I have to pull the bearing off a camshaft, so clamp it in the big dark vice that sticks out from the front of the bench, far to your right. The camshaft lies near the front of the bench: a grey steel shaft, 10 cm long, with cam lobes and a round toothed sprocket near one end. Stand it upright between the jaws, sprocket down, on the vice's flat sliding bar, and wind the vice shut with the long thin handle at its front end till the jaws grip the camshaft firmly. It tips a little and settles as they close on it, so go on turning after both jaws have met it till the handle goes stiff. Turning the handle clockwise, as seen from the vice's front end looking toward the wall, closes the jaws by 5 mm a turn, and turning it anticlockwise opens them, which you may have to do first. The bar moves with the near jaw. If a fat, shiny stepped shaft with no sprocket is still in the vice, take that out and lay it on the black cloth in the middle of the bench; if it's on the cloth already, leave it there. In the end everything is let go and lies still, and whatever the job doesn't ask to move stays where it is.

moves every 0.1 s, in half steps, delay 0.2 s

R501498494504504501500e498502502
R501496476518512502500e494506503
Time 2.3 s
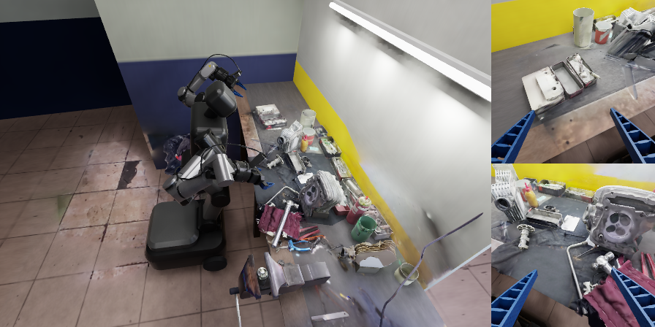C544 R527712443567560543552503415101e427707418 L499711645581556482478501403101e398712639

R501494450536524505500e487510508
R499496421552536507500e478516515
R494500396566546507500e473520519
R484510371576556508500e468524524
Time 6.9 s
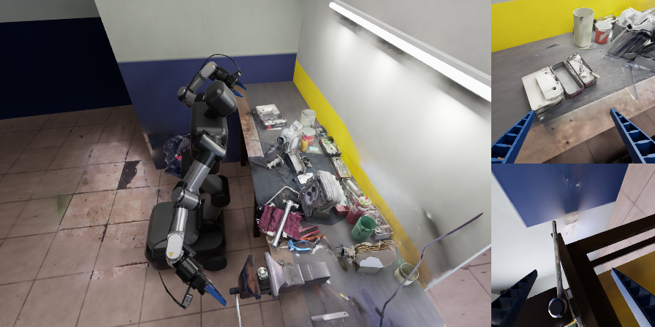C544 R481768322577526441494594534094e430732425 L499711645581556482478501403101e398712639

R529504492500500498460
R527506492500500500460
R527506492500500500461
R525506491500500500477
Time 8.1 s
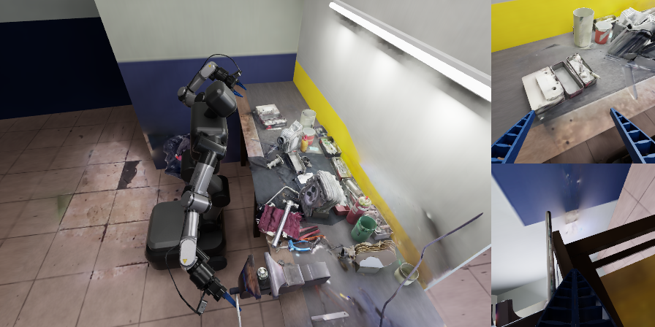C544 R496770317577526441494594534000e443731419 L499711645581556482478501403101e398712639

R506464489
R512458489
R516454490
R518452488
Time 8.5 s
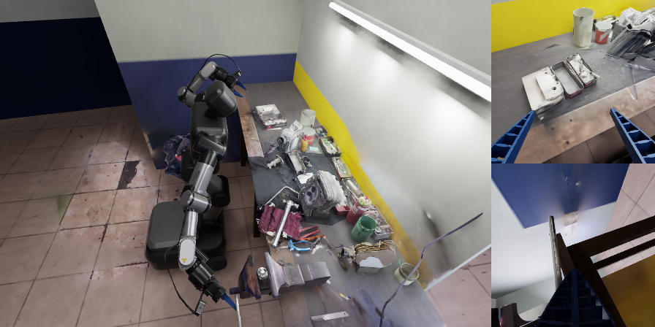C544 R494767315576528441494593535000e442728418 L499711645581556482478501403101e398712639

R518452488
R519462495
R518462504499494496500
R516458512499490494500
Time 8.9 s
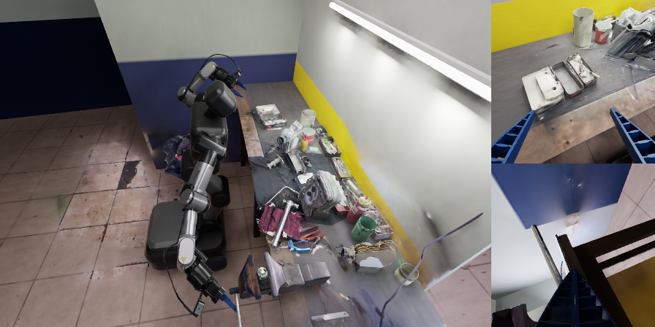C544 R494762313575528440493593535000e442726417 L499711645581556482478501403101e398712639

R514456518499488494500
R514458518499488494500
R514456518497486494500
R512458518499486494500
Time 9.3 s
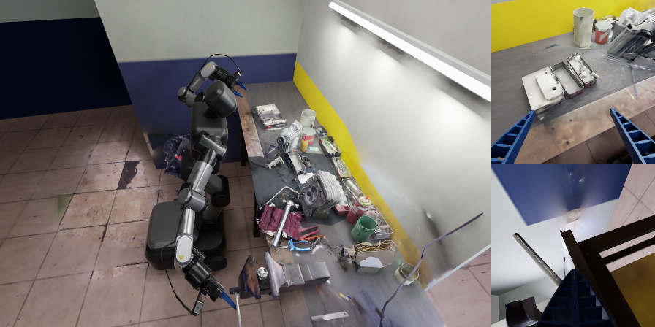C544 R494757315578527443494593535000e440724417 L499711645581556482478501403101e398712639

R512460518499488494500
R510458516499490494500e494488497
R512464514499492494500
R509472519499492496500
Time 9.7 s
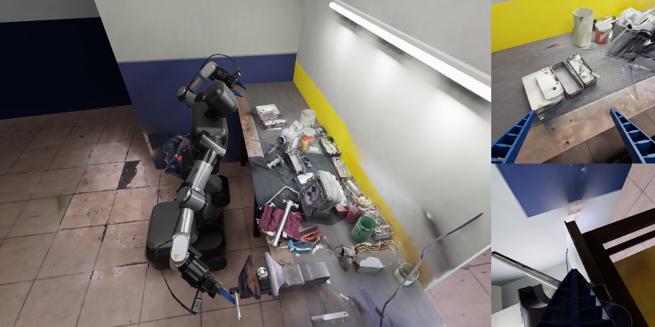C544 R494752317582525449493593535000e440721416 L499711645581556482478501403101e398712639

R508476529499490496500
R503482535499490496500
R503484535501490494500
R501486535501490496500
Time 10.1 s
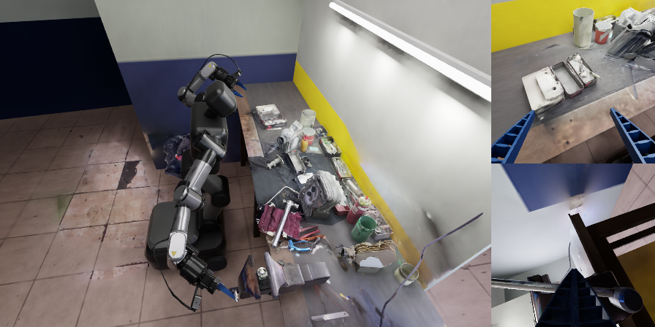C544 R494747321585523452494594534000e435721418 L499711645581556482478501403101e398712639

R501486536501490496500
R499484536501490494500
R499486536501490494500
R500490528503492496500
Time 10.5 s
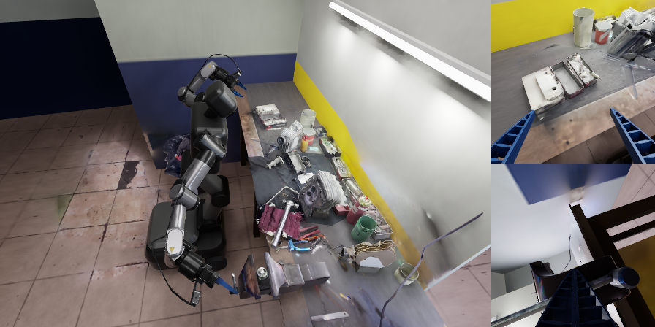C544 R493745326587522456494594534000e430722421 L499711645581556482478501403101e398712639

R500502528
R498508532
R497514536
R497518534
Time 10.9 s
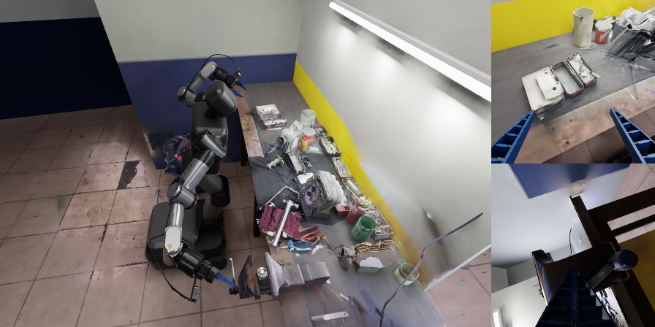C544 R492743331589520459495594534000e425724424 L499711645581556482478501403101e398712639

R495520534
R495520536
R495520536
R493522533
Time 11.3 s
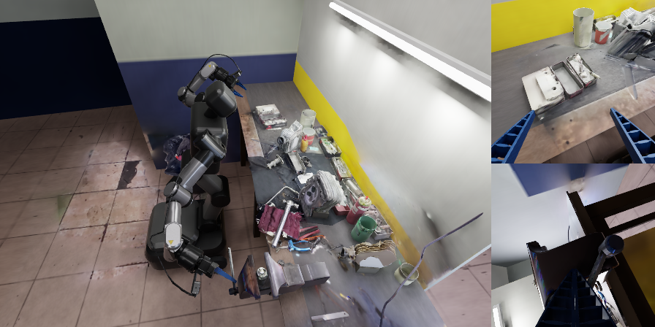C544 R492745336589520459495594534000e421727428 L499711645581556482478501403101e398712639

R494520525
R494526517
R494534513
R494540513
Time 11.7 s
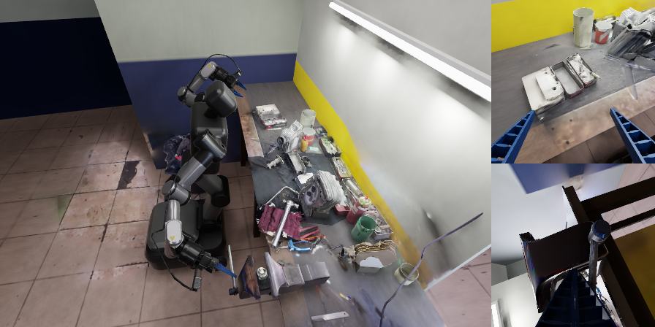C544 R491747341590520460495594533000e417729432 L499711645581556482478501403101e398712639

R496542514
R496542514
R496542514
R494542513
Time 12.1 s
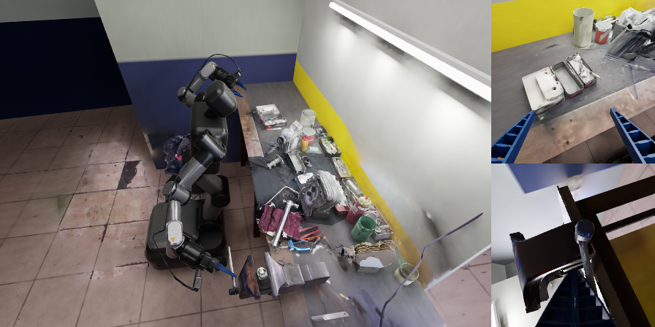C544 R491752343590520460494594533000e418732434 L499711645581556482478501403101e398712639

R494542513
R495534509
R496534501
R495538493
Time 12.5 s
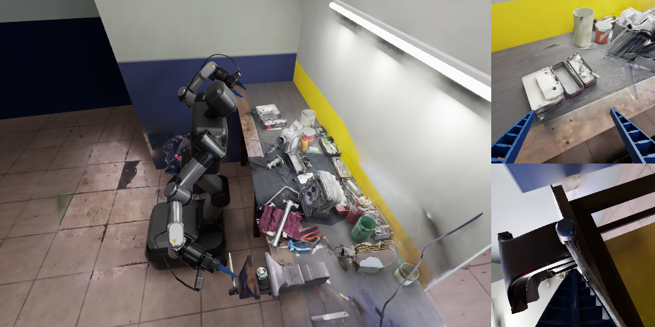C544 R492757345590519460494594533000e419735435 L499711645581556482478501403101e398712639

R497540490
R502532486
R502530486
R504530486
